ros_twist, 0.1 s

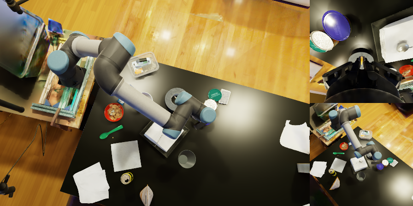R 741 -60 133, -25 26 -93, -73 -69 1, 7. Camera 616 -389 1405, -5 25 -97, 97 22 0

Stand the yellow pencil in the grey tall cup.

twist: {linear: {x: 0.002, y: -0.001, z: 0.037}, angular: {x: 0.00, y: 0.00, z: 0.00}}
gripper: {position: 0.000}
